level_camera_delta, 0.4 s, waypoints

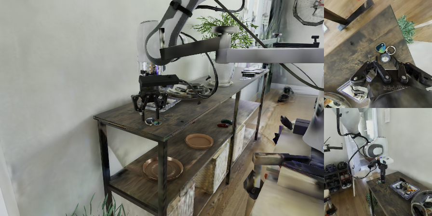R -45 307 791, 0 100 0, -94 0 -35, 54. Camera 322, 0 32 95, 100 0 0

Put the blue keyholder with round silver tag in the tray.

R499501499500499500446
